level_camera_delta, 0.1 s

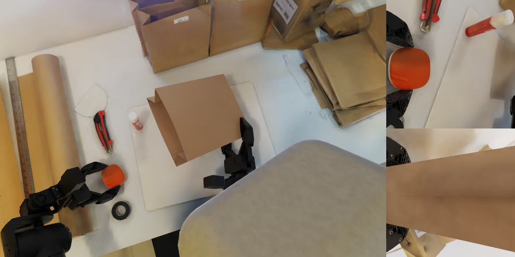R 131 834 252, -7 8 99, 54 -83 10, 69. L -259 890 86, 54 75 39, 58 0 -82, 70. Camera 909, 0 96 27, 100 0 0

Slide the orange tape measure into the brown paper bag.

R500500500500500500459 L500490500500500500459
